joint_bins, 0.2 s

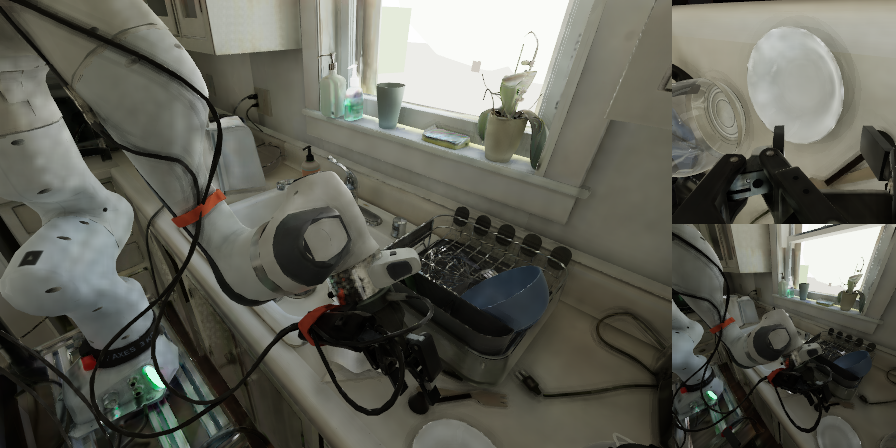R joints -34 -2 -27 -143 -79 163 13, 275 -481 109, 2 -62 -78, 0 78 -62, 56. Camera 4 -594 575, 58 61 -54, 72 -69 0

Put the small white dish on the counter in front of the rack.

129 122 129 126 135 123 120 254
